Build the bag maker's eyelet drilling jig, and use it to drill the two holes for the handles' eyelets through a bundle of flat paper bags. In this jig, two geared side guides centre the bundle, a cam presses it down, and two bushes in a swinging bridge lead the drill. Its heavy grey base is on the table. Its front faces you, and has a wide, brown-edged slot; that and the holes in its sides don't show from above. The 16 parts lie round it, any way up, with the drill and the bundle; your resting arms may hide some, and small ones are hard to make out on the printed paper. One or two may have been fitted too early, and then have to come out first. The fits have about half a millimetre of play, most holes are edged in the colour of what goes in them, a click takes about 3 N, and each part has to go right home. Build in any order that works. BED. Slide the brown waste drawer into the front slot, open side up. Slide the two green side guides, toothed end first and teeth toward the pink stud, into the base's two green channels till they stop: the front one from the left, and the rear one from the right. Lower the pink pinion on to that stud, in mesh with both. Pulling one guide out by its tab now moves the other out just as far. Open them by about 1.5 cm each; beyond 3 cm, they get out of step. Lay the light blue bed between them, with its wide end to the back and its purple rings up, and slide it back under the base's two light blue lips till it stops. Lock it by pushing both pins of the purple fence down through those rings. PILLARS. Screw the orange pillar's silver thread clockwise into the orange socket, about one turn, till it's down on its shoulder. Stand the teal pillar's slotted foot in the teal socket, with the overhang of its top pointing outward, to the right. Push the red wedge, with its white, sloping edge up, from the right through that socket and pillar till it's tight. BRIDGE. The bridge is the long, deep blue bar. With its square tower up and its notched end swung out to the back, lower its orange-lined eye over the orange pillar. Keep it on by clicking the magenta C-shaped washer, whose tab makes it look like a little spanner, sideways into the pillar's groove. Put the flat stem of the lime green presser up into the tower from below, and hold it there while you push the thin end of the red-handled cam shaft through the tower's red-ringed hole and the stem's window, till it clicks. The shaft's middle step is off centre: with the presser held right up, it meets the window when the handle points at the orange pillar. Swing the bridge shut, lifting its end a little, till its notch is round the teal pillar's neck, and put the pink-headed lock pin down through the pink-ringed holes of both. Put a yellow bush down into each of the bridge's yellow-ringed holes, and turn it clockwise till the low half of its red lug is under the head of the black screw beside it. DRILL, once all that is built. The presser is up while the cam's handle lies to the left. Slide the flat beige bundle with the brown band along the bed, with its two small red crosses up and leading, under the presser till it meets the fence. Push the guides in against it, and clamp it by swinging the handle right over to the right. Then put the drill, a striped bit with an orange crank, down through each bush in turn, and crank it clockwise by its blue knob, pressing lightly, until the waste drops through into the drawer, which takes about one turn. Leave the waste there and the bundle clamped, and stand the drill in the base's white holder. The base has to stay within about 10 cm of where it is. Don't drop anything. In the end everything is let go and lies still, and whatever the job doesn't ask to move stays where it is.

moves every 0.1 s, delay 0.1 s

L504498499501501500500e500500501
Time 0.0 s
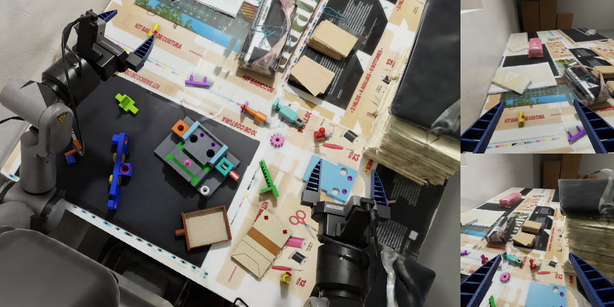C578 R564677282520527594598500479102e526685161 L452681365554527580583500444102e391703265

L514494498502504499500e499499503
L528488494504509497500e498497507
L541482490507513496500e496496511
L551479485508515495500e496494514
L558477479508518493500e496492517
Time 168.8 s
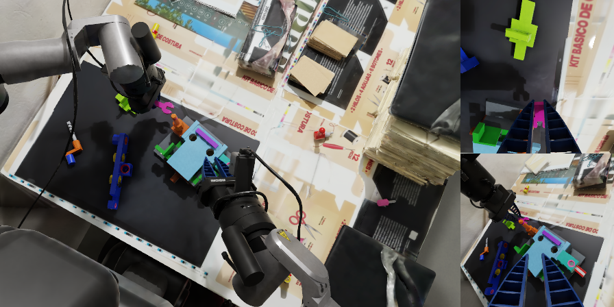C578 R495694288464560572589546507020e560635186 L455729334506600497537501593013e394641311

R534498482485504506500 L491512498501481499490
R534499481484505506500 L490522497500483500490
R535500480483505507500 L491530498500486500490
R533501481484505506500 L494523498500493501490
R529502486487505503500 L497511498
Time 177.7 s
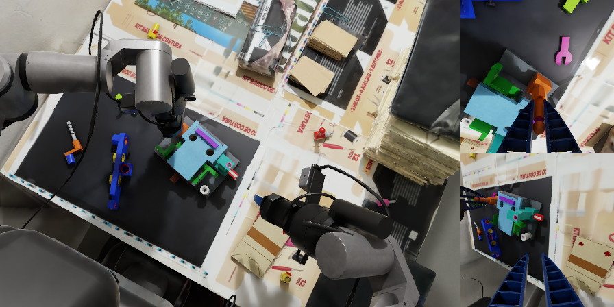C578 R520700267456581538576556467020e557620180 L471721318500600500516500599014e408641309

L500502500500523500500
L500501500500534500500
L500500500500550500500
L500500500500554500500
L500500500500553500500
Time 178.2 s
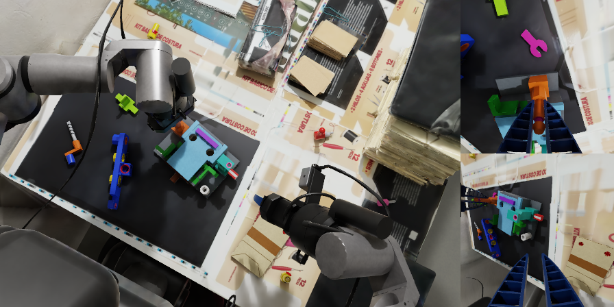C578 R520700267456581538576556467020e557620180 L471722318500600500580500561014e408643309

L500501500500538501500
L500501500500524501500
L500501500500535500500
L500500500500549500500e500506500
L500500500500554500500e500506499
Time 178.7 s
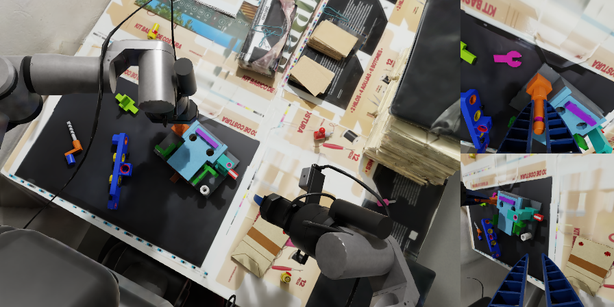C578 R520700267456581538576556467020e557620180 L471722319500600500599500489014e409643309

L500500499500554500500
L500501500500539500500
L500501500500524500500
L500501500500534500500
L500500500500549500500
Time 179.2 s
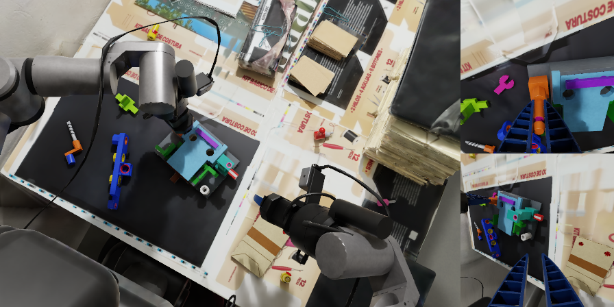C578 R520700267456581538576556467020e557620180 L471723319500600500563500422014e409644309

L500500500500554500500
L500500500500554500500
L500500500500539500500
L500501500500523500500e498505500
L500501500500534500500e498505500
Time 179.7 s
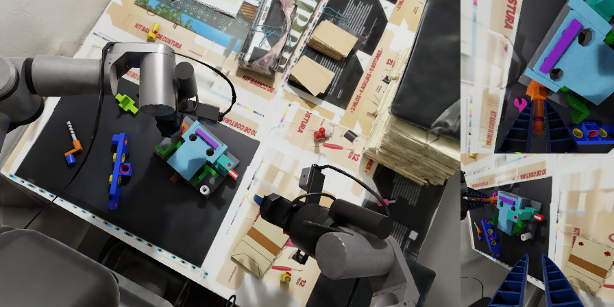C578 R520700267456581538576556467020e557620180 L471723319500600500484500401014e409644309

L500500500500550500500
L500500500500549500500
L500500500500544499500
L500500500500524500500
L499500501500505500500
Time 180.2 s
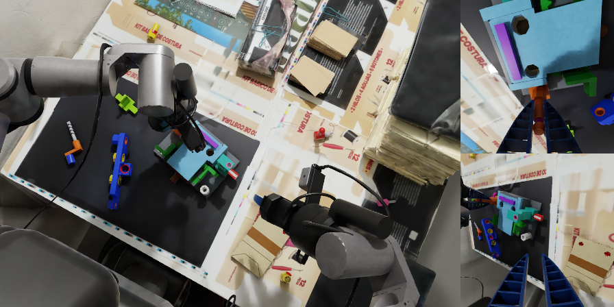C578 R520700267456581538576556467020e557620180 L472723318500600500420500440014e408644309

hold
hold
hold
L500500501500500500514
L500500501500500500514
L500500500500500500510
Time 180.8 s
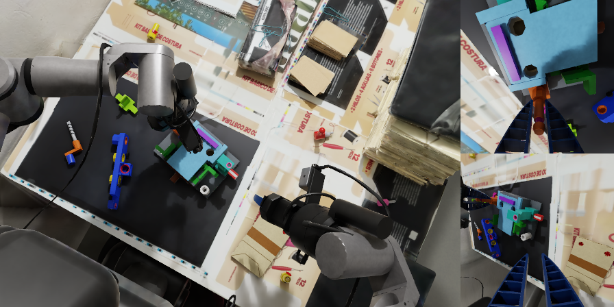C578 R520700267456581538576556467020e557620180 L472723319500600500419500442021e408644309

hold
hold
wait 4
L500500500500481500500
L500500500500463500500
L499500500500458500500
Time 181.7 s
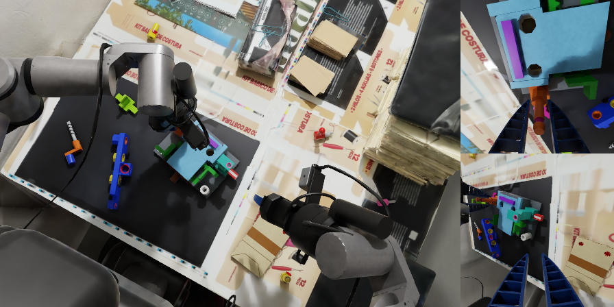C578 R520700267456581538576556467020e557620180 L472723319500600500431500427027e408644309

L500500500500457500500
L500500500500457500500
L501500499500457500500
L501500499500457501500
L501500499500457501500
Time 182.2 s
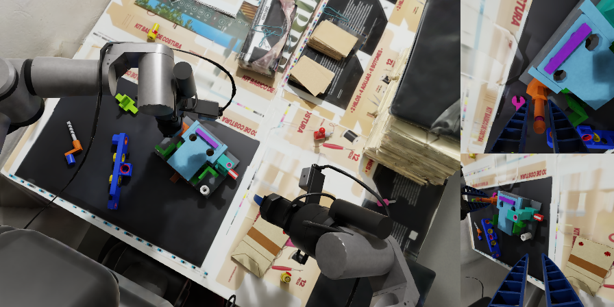C578 R520700267456581538576556467020e557620180 L471723319500600500506500400027e408645309

L501500499500476500500
L500500499500494500500e499505500
hold
hold
hold
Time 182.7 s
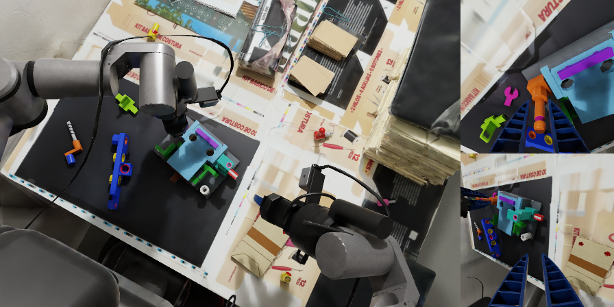C578 R520700267456581538576556467020e557620180 L471723319500600500535501406027e408646309

hold
L501500500
L501500501498500500500
L500500501498500500495
L500500500500500500495
L500501500500500500492
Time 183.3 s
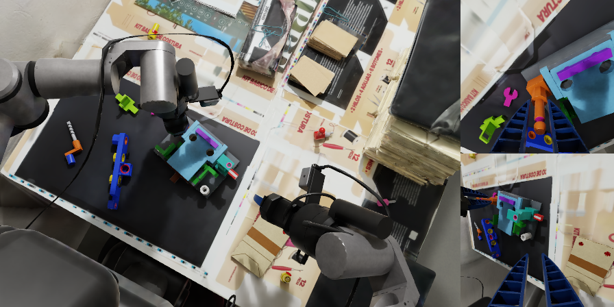C578 R520700267456581538576556467020e557620180 L471723319500600499535499406024e409647308

L500501500500500500492
L499500500500500500492
L500500500500500500493
L500500500500500500494
L500500500500500500494
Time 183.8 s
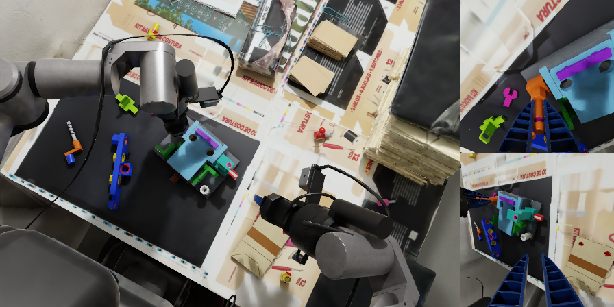C578 R520700267456581538576556467020e557620180 L471723319500600499535499406014e409647309

L500500500500500500495
L500500500500500500495
L500500500500524500506
L500500500501547499500
L500500500501554499500
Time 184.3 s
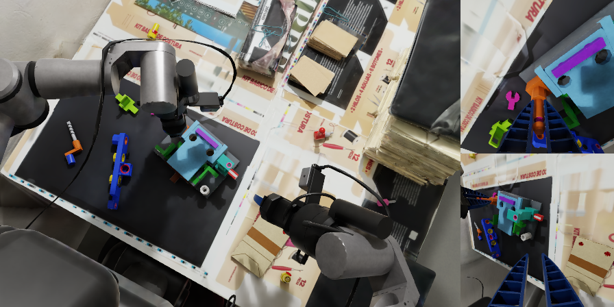C578 R520700267456581538576556467020e557620180 L471723319500600499511499401014e409646309

L500500500500554500500
L500499500500543500500
L500499500500533500500
L500499500500517500500
L500500500500504500500
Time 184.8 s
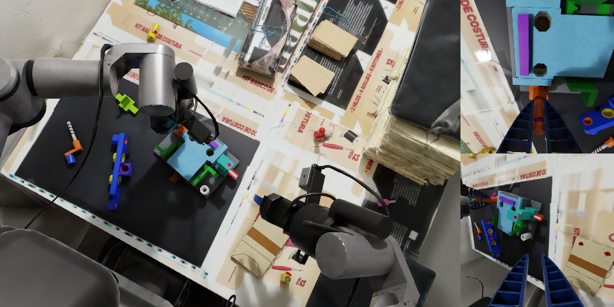C578 R520700267456581538576556467020e557620180 L471723319500600500438500422014e408645309

hold
hold
R488504504502493497529 L500499500500500500514
R476508507505485495529 L500499500500500500514
R465507509506481496518 L500491501500500500510
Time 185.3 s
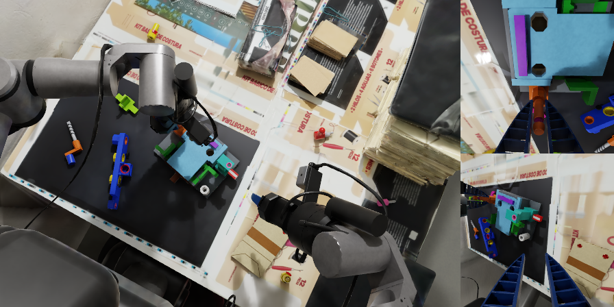C578 R518701268457582537580554473038e558622181 L471723319500600500436499423021e408645309

R467507509506481495500 L500482501
R468507509506482495500 L496472506500496499500
R470507508506483496500 L492468511500492499500
R478505505504487498500 L492475512500493499500
R477505505504487498500 L489481516499490499500
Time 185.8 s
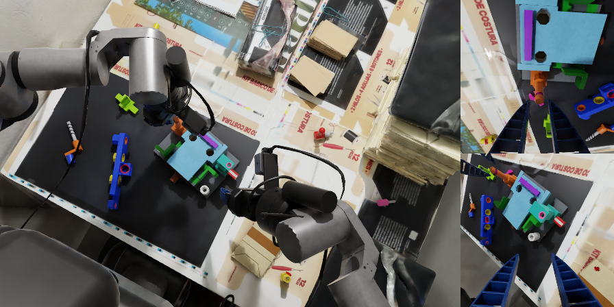C578 R504705273453583532588548504048e560631192 L469713321500600499441499419027e406640310

R474507507506484496500 L481484522498484499500
R479505505504488498500 L486488517499488499500
R478505505504488498500 L486490516499488499500
R475507507506484496500 L482490520498484499500
R467508508507481496500 L476488528498481499500
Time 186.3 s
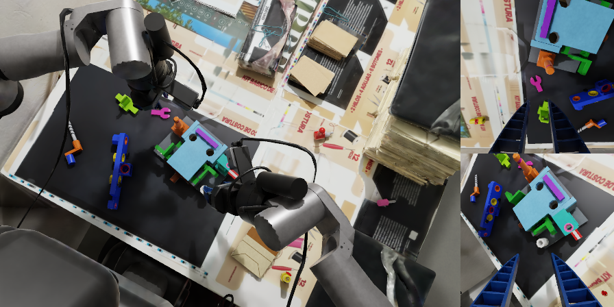C578 R494708276451583528587542528048e559637201 L462706330502600497460498408027e400637311

R467508508507481497500 L477489526498481499500e487488500
R468508508507481497500 L477488526498481500500e489488500
R469509509507481497500 L476488528499481500500
R468509509507481497500 L477488527498481500500
R468509508507481497500 L477488526497481500500
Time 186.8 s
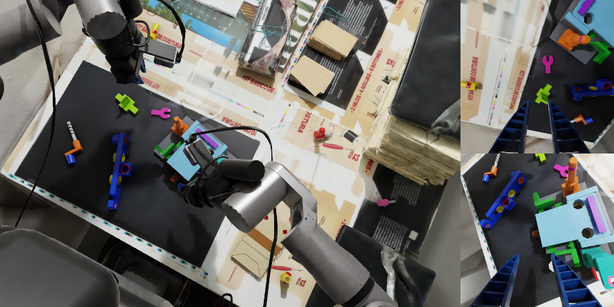C578 R479713281448583522574531560048e555645215 L450701343504600494493495400027e394633311

R468508508507481497500 L488492515498489500500
R469508508507481498500e482518527 L496496505500496499500
R469509509507481498500e481518525
R468509509508482499500
R469508509508482499500 Le502493499
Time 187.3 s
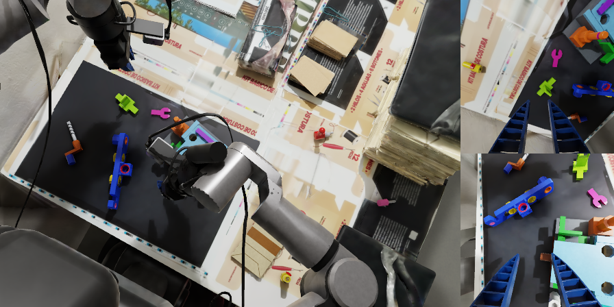C578 R463717285446583515550518585048e547653228 L446698348506600493506493400027e393632311

R469509508508481499500 Le502492499
R469509509508482499500 L498499502
R472509507506485499500 L501500500
R480506505505489499500
R485507504503492499500
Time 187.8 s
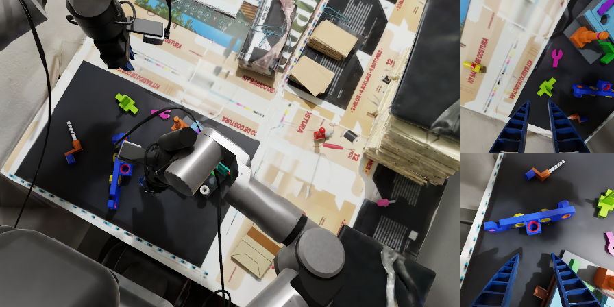C578 R449721289443582509523505597048e537658239 L446698348506600493506493400027e393630311

R487508503502494500500
R488508502502496500500
R490507501502497500500
R491506500501497500500
R493505501501497500500
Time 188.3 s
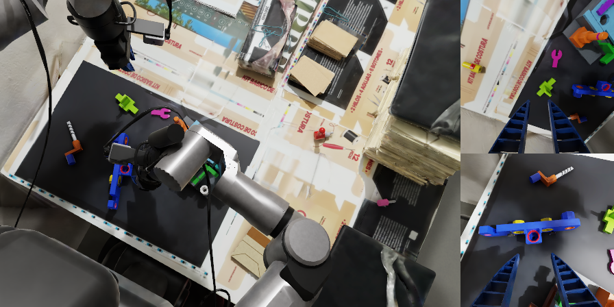C578 R444725291443582508515501599048e532660242 L446698348506600493506493400027e393630311

R493504501501497500500 Le501493499
R493504501501497500500 Le501493499
R493505501501497500500 L497499502
R495503501
R498501500
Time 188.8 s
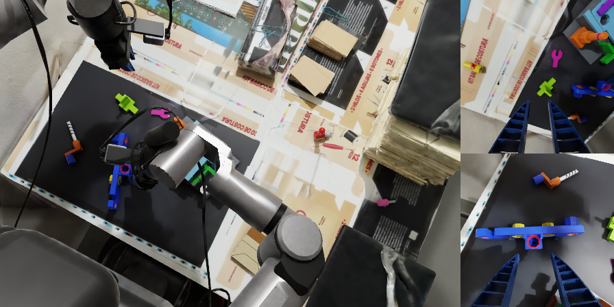C578 R441727292443582507511500599048e530661243 L446698348506600494506493400027e394628310

hold
hold
hold
hold
hold
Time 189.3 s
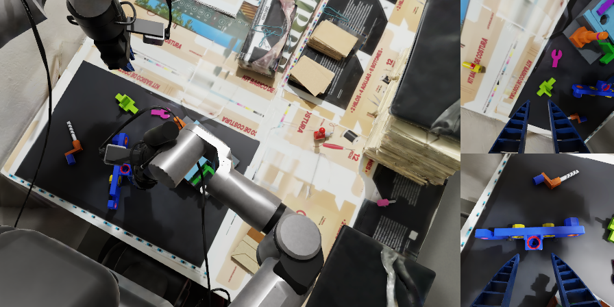C578 R441727292443582507511500599048e529661244 L446698348506600493506493400027e393628310

R493508500
R488515500
R487517498499499499500
R493512498
R494509499
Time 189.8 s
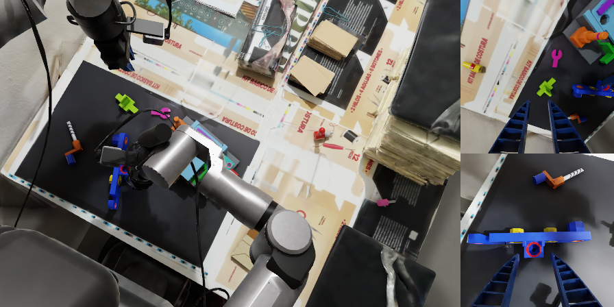C578 R437732292443582506510499600048e526663245 L446698348506600493506493400027e393628310

R495508500
R494508499
R495508499
R495507499
R496506499
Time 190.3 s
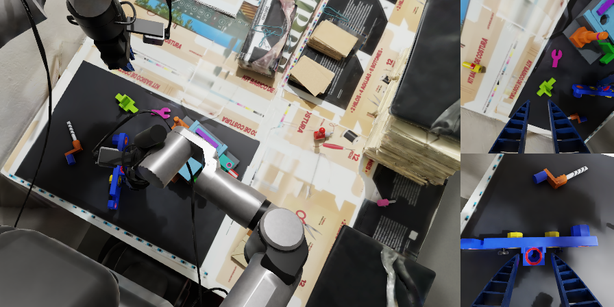C578 R435735292444582506510499600048e523665246 L446698348506600493506493400027e393628310

R496506499
R497506499
R498504499499500500471
R499502499499501500471
R499501499500501500481
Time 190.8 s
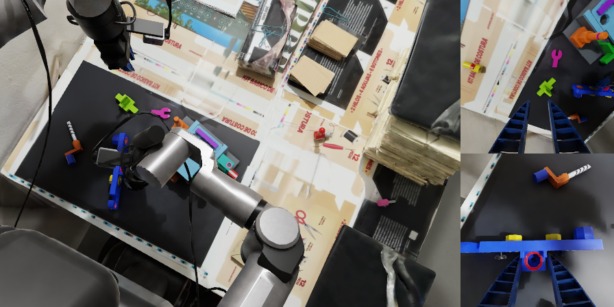C578 R434737292444582506510499600035e522666246 L446698348506600493506493400027e393628310

R500501499500500500487
R500501499499500500487
R501501499499500500487
hold
hold
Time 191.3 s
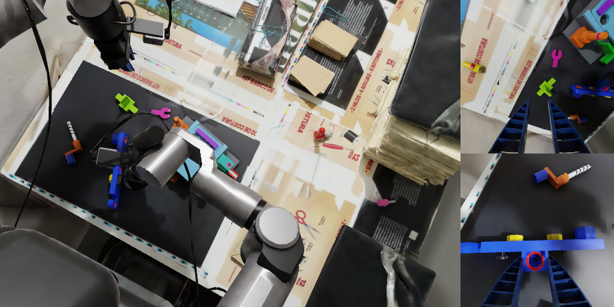C578 R433737292444582506510499599032e522666246 L446698348506600493506493400027e393628310

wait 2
L496498501499492501500
L493497501499484501500
L490496502499481502500
L490496502499481502500
L490495502499481501500
L490495502499481501500
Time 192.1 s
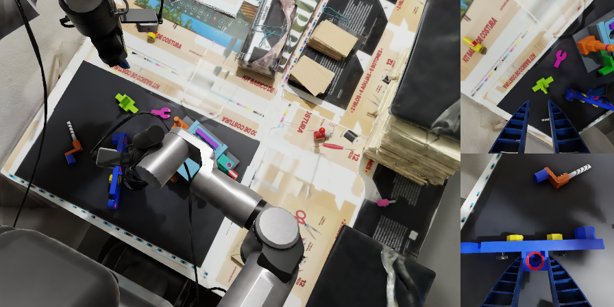C578 R433737292444582506510500600032e522666246 L442696349506600493535492407027e391627310

L490496501499482501500
L491496501499482501500
R500491500 L490496502499481502500
R500481500 L490496502499481502500
R498470510499505501490 L491496502499483501500
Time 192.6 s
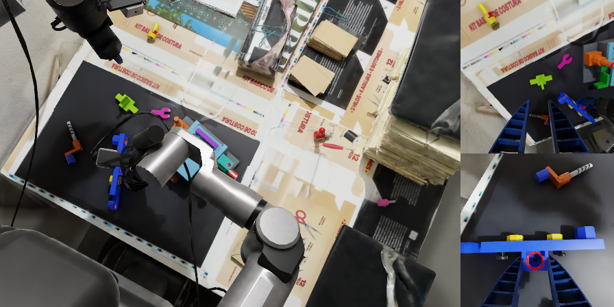C578 R434736291444583505510501599032e522665246 L437694350506600494565491425027e388625310

R495464520497509502490 L492496501499485501500
R495468521498508502490 L494497500499488501500
R494472525497510503490 L493497501499487501500
R493473529494513503490 L492497501499484501500
R494478525496511502490 L494497501499488501500
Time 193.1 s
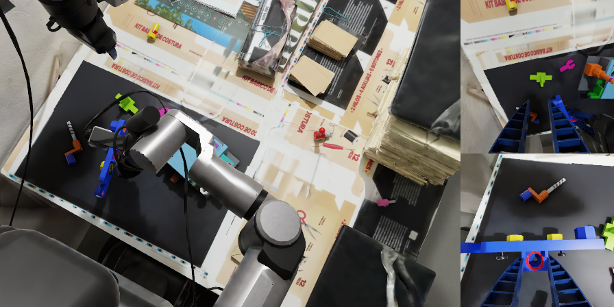C578 R433723299443582507526510596032e521659250 L433692351506600494584491446027e385624309

R494479524496511503490 L493497501499488501500
R495479526493514503490 L492496501499483501500
R497478529492517504490 L490496502499481501500
R498479526492517504490 L490496501499481501500
R501483522491517504490 L490496501499481502500e495492497
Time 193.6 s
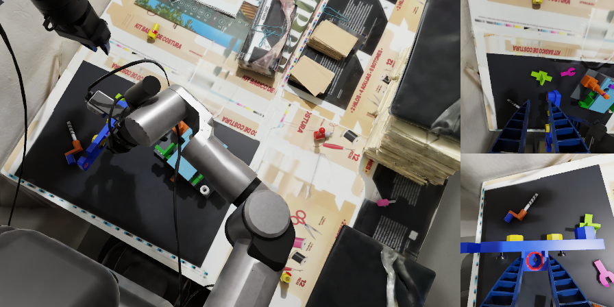C578 R432714310441580510548525584032e515655254 L429690352507600494596492473027e383623309

R501484521492516504490 L490495502499482502500e496492497
R503487518492516504490 L490495503499481501500
R504487517492516505490 L490495502499480501500
R506489515491516505490 L494498501499489501500
R507490515491517505490
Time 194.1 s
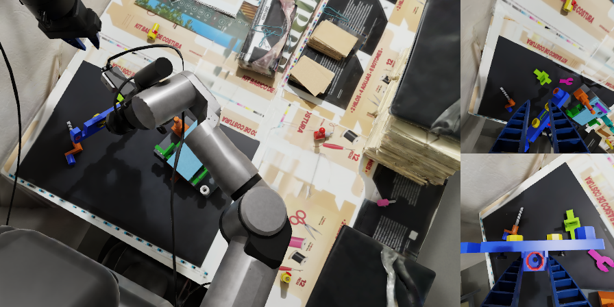C578 R434710318439578514567542561032e513653255 L424688353507600494600494506027e380620308

R508491514491517505490
R508491514492516505490
R509492514491516505490
R508492513491516506490
R509492513491516506490
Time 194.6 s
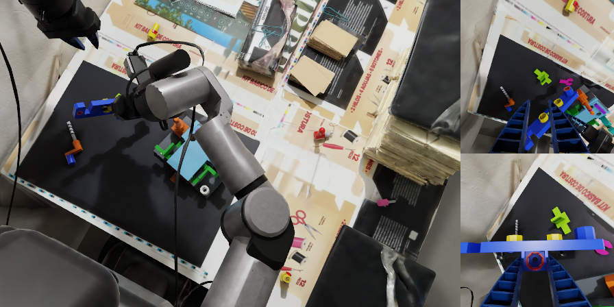C578 R438707323437576517577557530032e514652255 L424688353506600494600494507027e380620308

R509492512491516506490
R509492513491516506490 Le500494499
R509492513491516506490 Le500494498
R509493513491516506490 L499498501
R510493513490516506490
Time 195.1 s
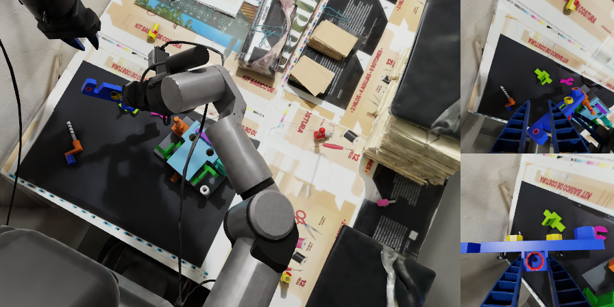C578 R443705328435573521575567497032e516652255 L424688353506600494600494506027e381619308

R510493513490516507490
R509492513491516507490
R509492513491515507490
R509492513490515507490
R510493513490515507490
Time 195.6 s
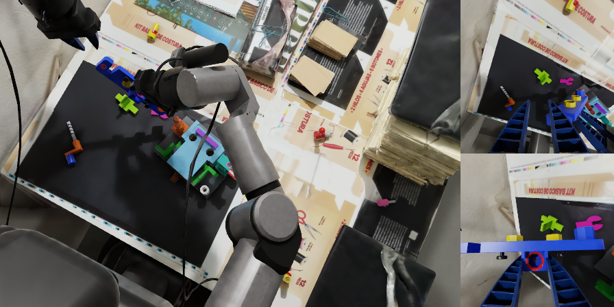C578 R448703333434570525561571464032e517652254 L424688353506600494600494507027e380619307

R508492512490515507490
R508491512490515507490
R509491513490515507490
R510491514491515507490
R510491514491515507490
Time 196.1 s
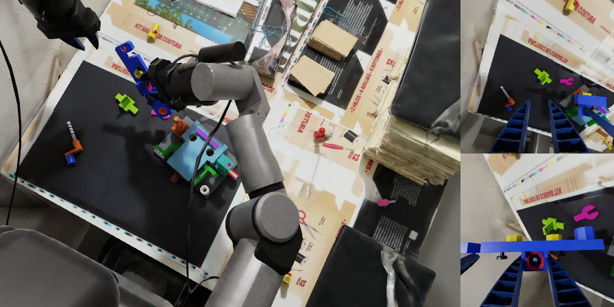C578 R453702337432568529539566436032e517652254 L424688353506600494600494507027e380619307

R509491513490514508490
R510491513490514508490
R509491512490514508490
R509490511490514508490
R511490510490514508490
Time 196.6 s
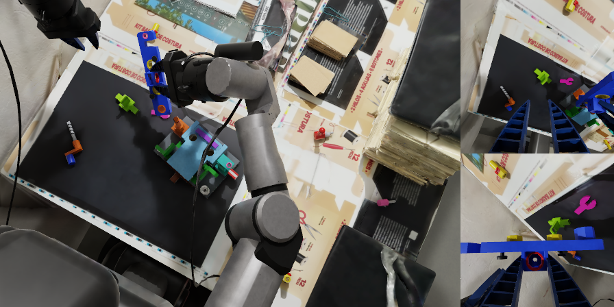C578 R458700341431565532511554416032e518651254 L424688353506600494600494507027e380619307

R512490509490514508490 Le501494499
R514491508490514508490 Le501494498
R515492506490514508490
R517491503490514508490
R517490500490513509490
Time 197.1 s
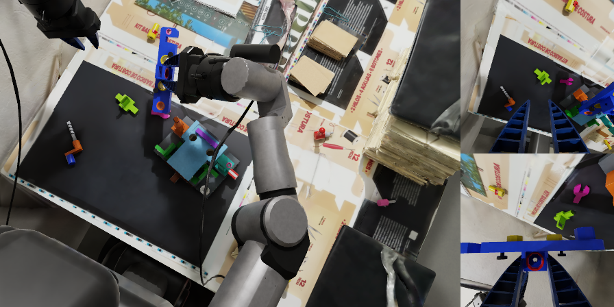C578 R464697344430562536483535408032e521651252 L424688353506600494600494506027e381617307

R521490496490513509490
R523490494490513509490
R524491492490513509490
R521493492491511508490
R515495494494507505490
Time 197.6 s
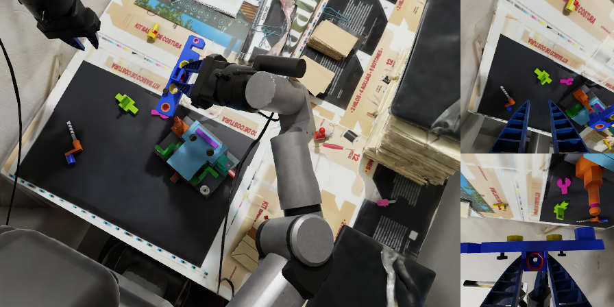C578 R475694340429559540458510410032e531652246 L424688353506600494600494507027e381617307

R509501497497505503490
R505505499499503502490
R505508500499503502490
R504505501
R503504501500502501490
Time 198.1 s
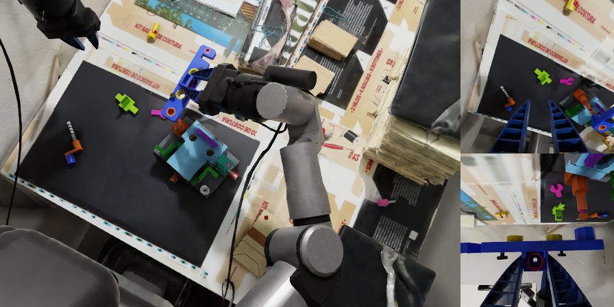C578 R479697337429558541452503413032e535655242 L424688353506600494600494507027e381617307

R503503502500502501490e498507498
R503503501499502502490e498507498
R501502501499502503490
R501501502
R500499502
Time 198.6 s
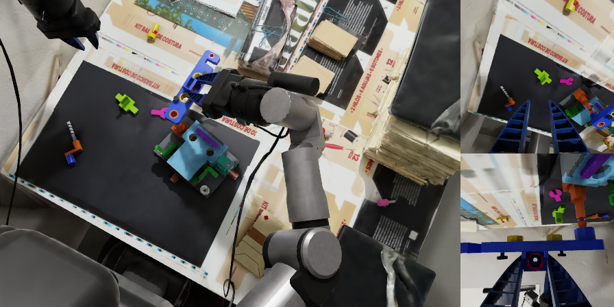C578 R480700337429557541449499414032e535657241 L424688353506600494600494507027e381617307

R499497503
R499496503
R499495503
R499495503
R499495503
R499497502
